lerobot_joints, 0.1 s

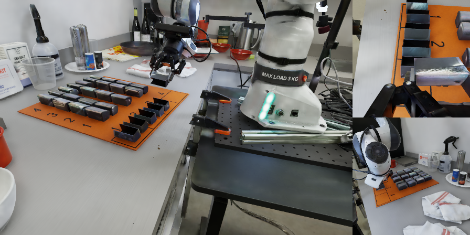R joints 10 31 -44 -137 65 104 7, 366 -78 100, 7 77 -63, 100 -6 4, 64. Camera 94 594 350, 25 -83 -50, -95 -32 5
{"j1.pos": 9.6, "j2.pos": 30.8, "j3.pos": -44.3, "j4.pos": -137.3, "j5.pos": 64.5, "j6.pos": 103.5, "j7.pos": 6.7, "grip.pos": 73}

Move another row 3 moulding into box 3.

{"j1.pos": -2.5, "j2.pos": 45.7, "j3.pos": -37.0, "j4.pos": -128.1, "j5.pos": 67.1, "j6.pos": 93.2, "j7.pos": 0.5, "grip.pos": 59}
